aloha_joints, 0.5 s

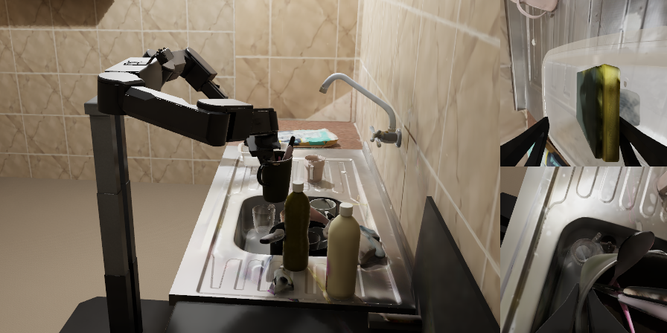R joints -84 32 97 -87 -67 49 43, 422 -54 180, -7 46 -89, 96 29 7, 7. L joints 52 -82 -94 96 7 -1 -4, 397 449 76, 72 -18 -67, -69 -10 -71, 69. Camera 536 -1773 789, -8 94 -34, 100 9 0
[0.911, -1.431, -1.633, 1.670, 0.128, -0.018, -0.071, 0.69, -1.474, 0.557, 1.688, -1.526, -1.176, 0.855, 0.742, 0.07]

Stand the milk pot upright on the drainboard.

[0.919, -1.511, -1.626, 1.741, 0.125, -0.036, -0.065, 0.70, -1.452, 0.389, 1.667, -1.518, -1.262, 0.647, 0.842, 0.00]
